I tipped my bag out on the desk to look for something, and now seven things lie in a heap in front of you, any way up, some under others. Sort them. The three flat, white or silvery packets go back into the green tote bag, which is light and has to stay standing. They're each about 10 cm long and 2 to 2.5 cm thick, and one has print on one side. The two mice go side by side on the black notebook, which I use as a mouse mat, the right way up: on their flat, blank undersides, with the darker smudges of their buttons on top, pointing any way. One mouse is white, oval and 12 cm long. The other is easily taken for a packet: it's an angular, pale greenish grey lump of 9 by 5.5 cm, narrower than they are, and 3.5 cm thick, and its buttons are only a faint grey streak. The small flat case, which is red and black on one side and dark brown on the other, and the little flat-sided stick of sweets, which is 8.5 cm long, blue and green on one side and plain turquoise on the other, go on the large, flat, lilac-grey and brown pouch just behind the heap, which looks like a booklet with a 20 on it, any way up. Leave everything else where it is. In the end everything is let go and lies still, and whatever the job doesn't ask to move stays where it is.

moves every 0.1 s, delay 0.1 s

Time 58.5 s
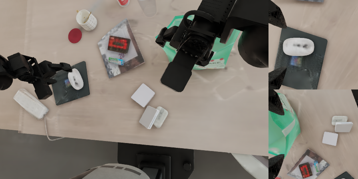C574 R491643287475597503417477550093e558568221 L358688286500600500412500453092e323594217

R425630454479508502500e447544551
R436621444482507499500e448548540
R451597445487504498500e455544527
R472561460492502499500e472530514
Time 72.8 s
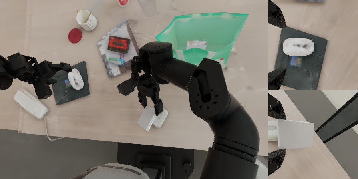C574 R464694239497566425422545543070e521601245 L358688286500600500412500453092e323594217

R509443516508494511490
R515445527512494512490
R518450531514495511490
R520451534515496510490
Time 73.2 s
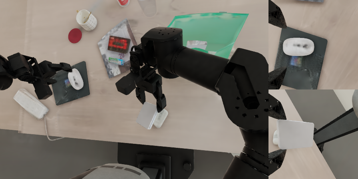C574 R470673248492576435413527542070e533586243 L358688286500600500412500453092e323594217

R520451534515496509490e527463486
R520451534516496508490e524464484
R522451534516497507490
R522452533517497506490
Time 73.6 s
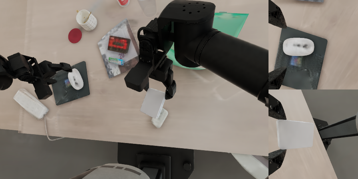C574 R478655260486587452409508540070e544574236 L358688286500600500412500453092e323594217

R521451534518497506490
R520450533518497505490
R521450534519498504490
R521450535520499504490e514478480
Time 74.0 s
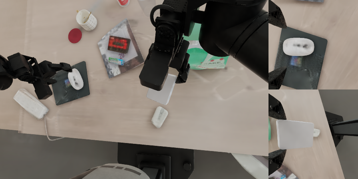C574 R487636273482595474407492536070e551566228 L358688286500600500412500453092e323594217

R521450535520500504490e512479481
R514469522512500501490
R506488508504500500490
hold
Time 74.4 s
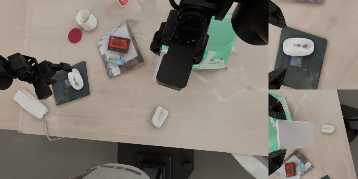C574 R492624281479597491407483533070e555561223 L358688286500600500412500453092e323594217

hold
hold
hold
hold
hold
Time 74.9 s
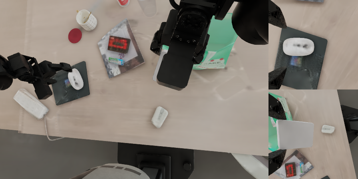C574 R492623281479597491407483533070e554561224 L358688286500600500412500453092e323594217

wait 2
R501501505502500499490e499500501
R506502517506498498490e497500503
R511502531511495497490e494501506
R518503542515494494490e493501508
R523503546517493492490e491502509
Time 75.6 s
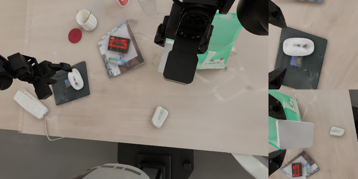C574 R497624290484599502405485526070e553561225 L358688286500600500412500453092e323594217

R526503545516492491490e491502509
R528503541513492491490e490502510
R527503533510493491490e490502509
R523502524507495492490e492502507
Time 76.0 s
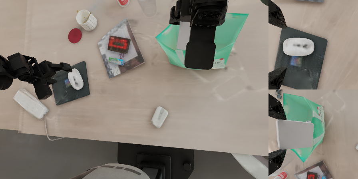C574 R509626307497598521401494512070e550562228 L358688286500600500412500453092e323594217

R514501514503497495490e495502505
R504500505e497501503
hold
hold
